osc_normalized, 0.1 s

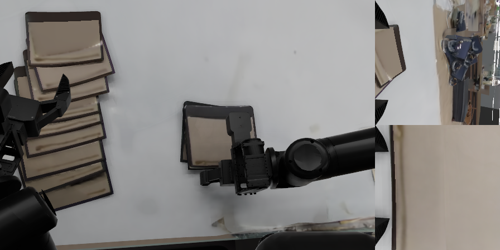R 267 -69 -8, 1 0 -100, 1 -100 0, 89. L 472 338 196, 93 -24 -29, -24 -97 3, 94. Camera 151 198 863, 28 -20 -94, -6 -98 19

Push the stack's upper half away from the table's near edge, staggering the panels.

[0.000, -0.001, -0.004, 0.000, 0.000, 0.000, -0.86, 0.000, 0.000, 0.000, 0.000, 0.000, 0.000, -1.00]
